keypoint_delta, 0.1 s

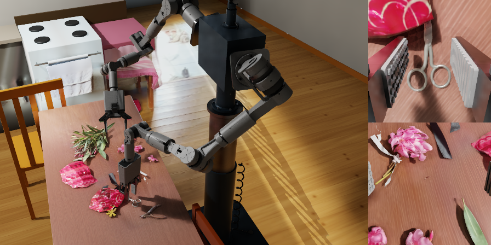R -317 1104 1531, 9 71 -70, -99 -1 -14, 81. L -230 1226 1250, -6 100 4, 59 1 81, 35. Base. Camera 1261, 0 56 83, 100 0 0

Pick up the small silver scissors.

R499501494505501504506501498 L503507503498499495508501510 B500500500
